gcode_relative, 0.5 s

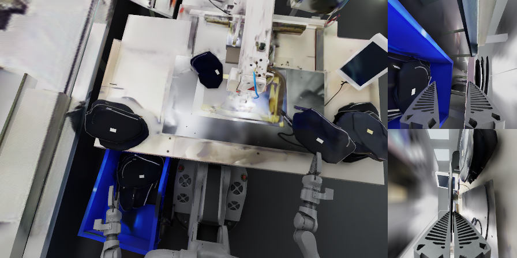R 526 -473 599, 98 -17 -4, -4 0 -100, 5. L 190 572 393, 88 29 -38, 36 12 93, 84. Camera 289 110 1719, 24 5 -97, 15 -99 -1

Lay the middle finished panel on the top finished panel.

T1 G91 G1 X17.5 Y-60.2 Z-0.4 A0.0 B0.3 C-4.1 S0.0
T2 G91 G1 X0.0 Y0.0 Z0.0 A0.0 B0.0 C0.0 S85.2
